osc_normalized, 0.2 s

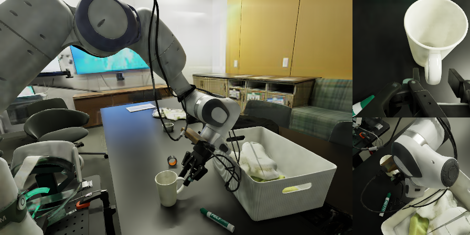R 494 89 79, -63 2 -78, 3 100 -1, 45. Camera 278 -429 508, 34 89 -30, 93 -37 -6

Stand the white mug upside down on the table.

[0.000, 0.000, 0.000, 0.000, 0.000, 0.000, -0.02]
